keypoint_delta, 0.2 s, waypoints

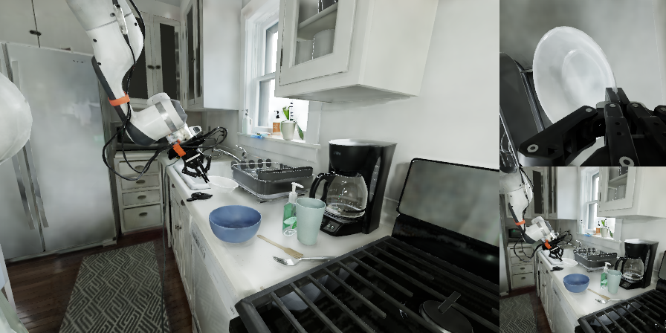R -163 233 789, 47 87 14, -84 49 -22, 5. Camera 365, 1 21 98, 100 -4 0

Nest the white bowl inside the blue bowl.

R522484426504497500513494501
